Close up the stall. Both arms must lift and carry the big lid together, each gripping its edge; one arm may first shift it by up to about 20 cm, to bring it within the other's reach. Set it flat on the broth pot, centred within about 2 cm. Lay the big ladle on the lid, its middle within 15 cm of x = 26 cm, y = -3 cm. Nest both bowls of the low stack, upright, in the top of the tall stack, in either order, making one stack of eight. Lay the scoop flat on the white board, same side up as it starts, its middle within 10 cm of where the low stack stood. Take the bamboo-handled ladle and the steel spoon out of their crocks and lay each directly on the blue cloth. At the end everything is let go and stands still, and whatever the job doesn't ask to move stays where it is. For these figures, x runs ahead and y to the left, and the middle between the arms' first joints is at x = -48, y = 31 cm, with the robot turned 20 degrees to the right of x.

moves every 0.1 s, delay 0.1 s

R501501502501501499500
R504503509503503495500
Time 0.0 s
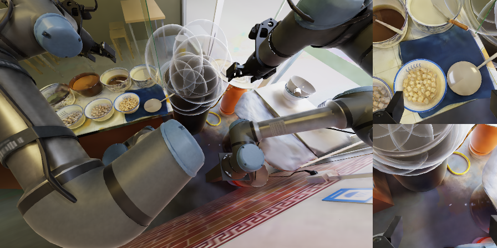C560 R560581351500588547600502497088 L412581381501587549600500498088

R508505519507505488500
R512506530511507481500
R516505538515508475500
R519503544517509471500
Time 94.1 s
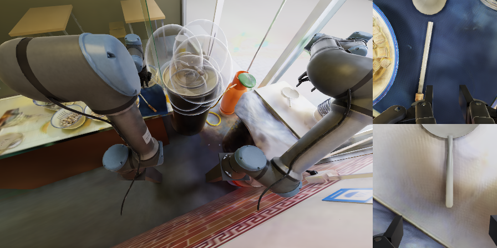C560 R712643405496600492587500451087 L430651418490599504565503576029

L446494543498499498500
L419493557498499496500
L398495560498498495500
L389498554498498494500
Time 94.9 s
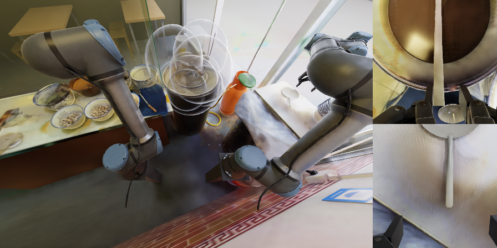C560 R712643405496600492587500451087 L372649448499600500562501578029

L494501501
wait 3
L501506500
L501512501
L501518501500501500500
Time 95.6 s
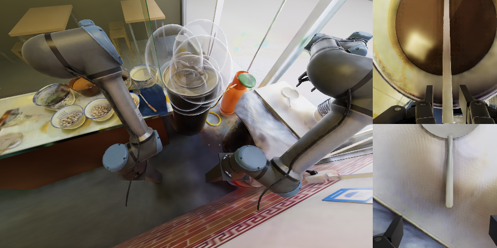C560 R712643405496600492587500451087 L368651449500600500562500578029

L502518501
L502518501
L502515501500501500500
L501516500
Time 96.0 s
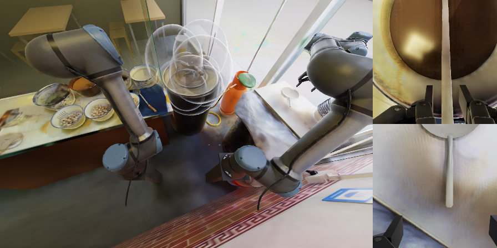C560 R712643405496600492587500451087 L368657450500600500563500578029

L501516499
L501518500
L501514500
L501514500
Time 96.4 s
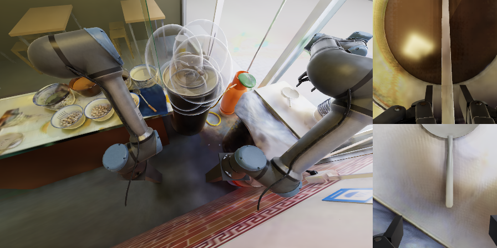C560 R712643405496600492587500451087 L368662450500600500563500578029

L501515499
L501517499
L501511499500500500471
L501505500500500500471
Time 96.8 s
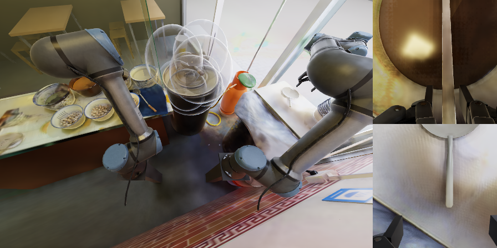C560 R712643405496600492587500451087 L368667450500600500563500577028

L501501500500500500474
L500501500500500500486
L500501500500500500486
L500501500500500500486
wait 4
L503489497
L506478495
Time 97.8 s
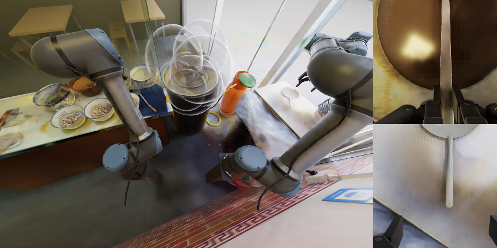C560 R712643405496600492587500451087 L368667450500600500563500577014

L509469492505500505490
L509468493510500512490
L512468491513501516490
L513469490513501517490
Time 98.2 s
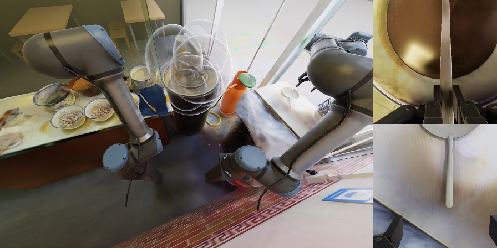C560 R712643405496600492587500451087 L372658447491599507563500577014

L526466481511506512490
L536463473508511507490
L545460468506515504490
L545461468506515504490
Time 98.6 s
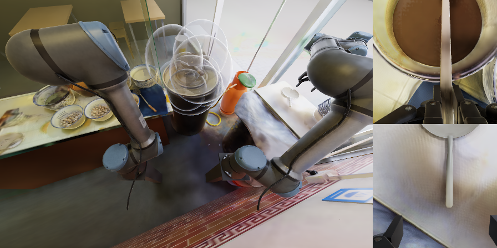C560 R712643405496600492587500451087 L381646440479596521570500571014

L546462468506515504490
L545462468505515504490
L545461469505515504490
L545462468505515504490
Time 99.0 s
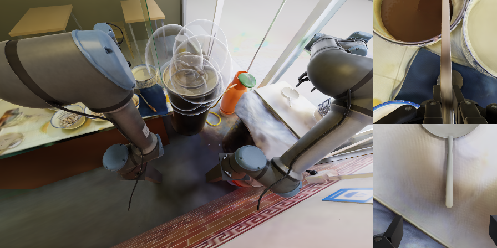C560 R712643405496600492587500451087 L398633428480593531582499557014

L546462468505515504490
L546463467505515504490
L529476480504510503490
L512489491502504501490
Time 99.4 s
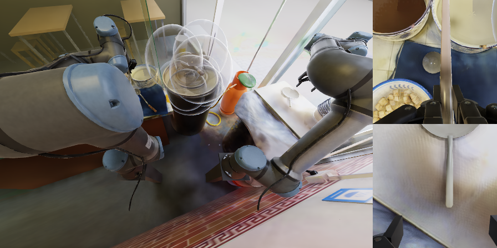C560 R712643405496600492587500451087 L414620417482590540591500541014

hold
hold
hold
hold
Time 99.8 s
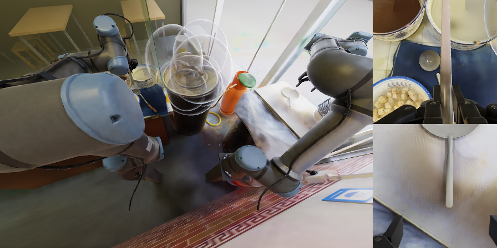C560 R712643405496600492587500451087 L415619415482589542592500539014

L504506502
L517525506
L535551509
L552573507499500500490
L563584500
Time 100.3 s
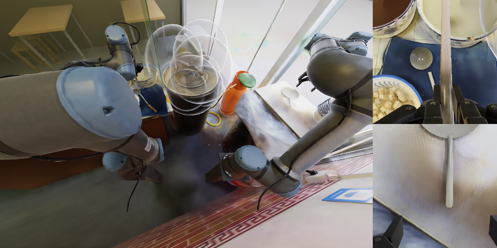C560 R712643405496600492587500451087 L423630418482589542592500539014

L567586490
L562578482
L550562479
L532540483
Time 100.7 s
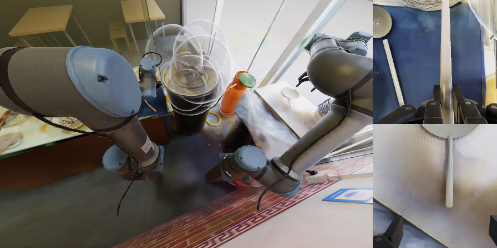C560 R712643405496600492587500451087 L446659414482589541592500539014

L515518491
L504505497
hold
hold
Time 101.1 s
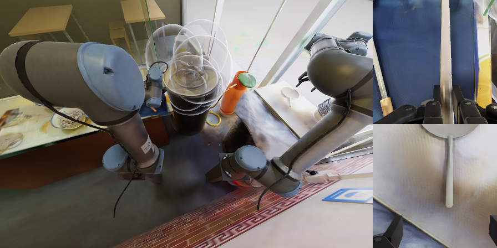C560 R712643405496600492587500451087 L451666411482589541592500539014

hold
L500506499
L500512499
L500517499
L500516499
L500516499
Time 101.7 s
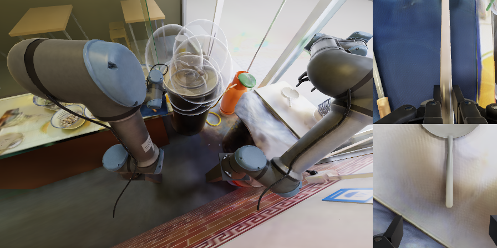C560 R712643405496600492587500451087 L451670411482589541592500539014

L500516500
L500517500
L500515500
L500515499
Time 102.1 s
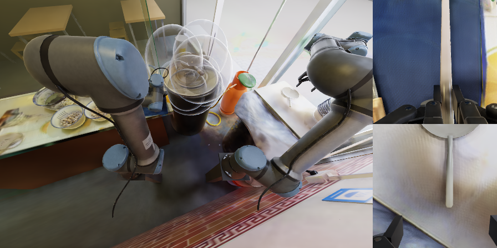C560 R712643405496600492587500451087 L451676411482589541592500539014

L500516499
L500517499
L500516499
L500509500500500500516
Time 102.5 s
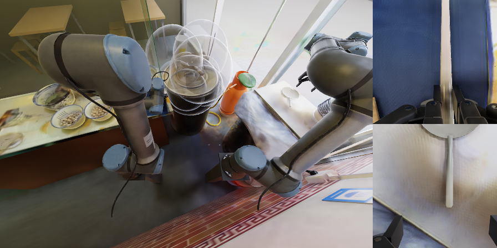C560 R712643405496600492587500451087 L451681411482589541592500539014

L500504500500500500515
L500500500500500500516
L500500500500500500506
hold
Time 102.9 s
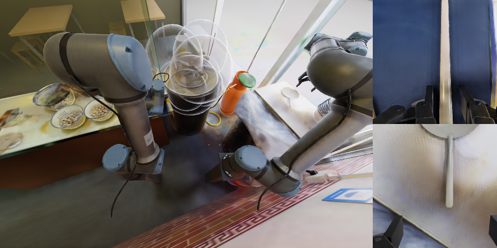C560 R712643405496600492587500451087 L451683410482589541592500539029

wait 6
L500483500
L500466499
L498449497499499499508
L497448493498498498508
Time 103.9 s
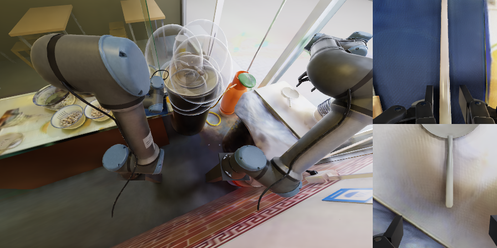C560 R712643405496600492587500451087 L451676410482590541592501539030

L495445490496497497520
L494445487495496497513
L492444486494496497524
L492445485494496497513
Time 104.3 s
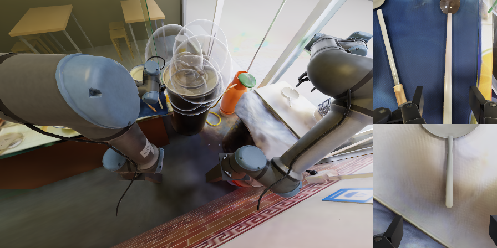C560 R712643405496600492587500451087 L450657406484592535590500543051

L493445485494496497524
L493444485495496497513
L493444485495496497524
L493444485495496497513
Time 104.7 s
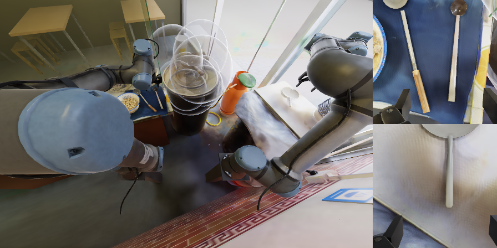C560 R712643405496600492587500451087 L447637400485595527588500547076

L496465491496497498512
L498485496
hold
hold
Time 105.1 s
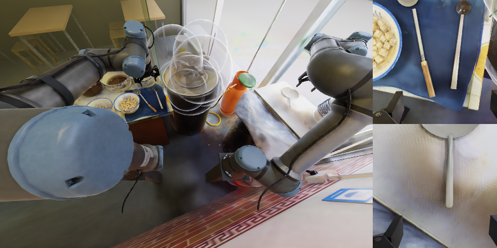C560 R712643405496600492587500451087 L446626397487597522587501550088

hold
hold
hold
hold
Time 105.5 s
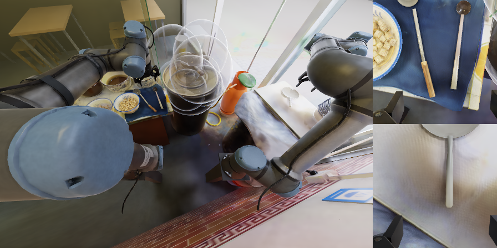C560 R712643405496600492587500451087 L446626397487597522587500550088

hold
hold
hold
hold
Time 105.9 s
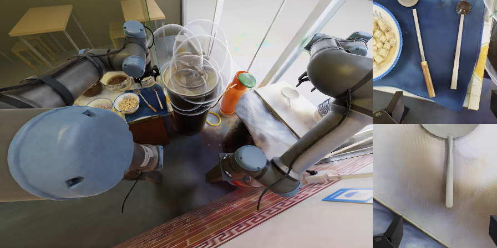C560 R712643405496600492587500451087 L446626397487597522587500550088

hold
hold
hold
hold
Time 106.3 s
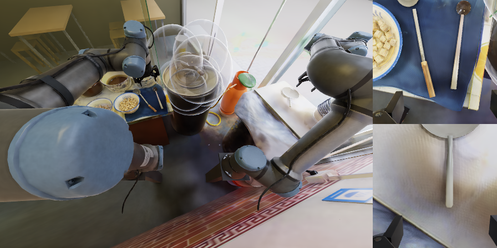C560 R712643405496600492587500451087 L446626397487597522587500550088

done
